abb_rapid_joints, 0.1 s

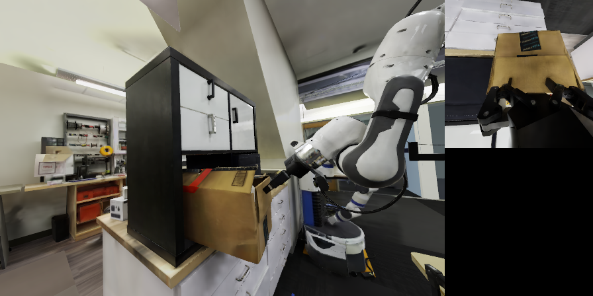R joints 18 -1 -27 -158 -17 209 8, 558 -20 231, 77 3 -64, -4 100 1, 88. Camera 380 524 370, 57 -82 5, -82 -57 -5
MoveAbsJ [18.5,-1.0,-26.7,-158.4,-16.6,209.2,7.8], vmax, fine, tool0;
g_MoveTo 88.2;

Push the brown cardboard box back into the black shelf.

MoveAbsJ [18.4,1.0,-26.9,-156.5,-16.2,210.0,8.3], vmax, fine, tool0;
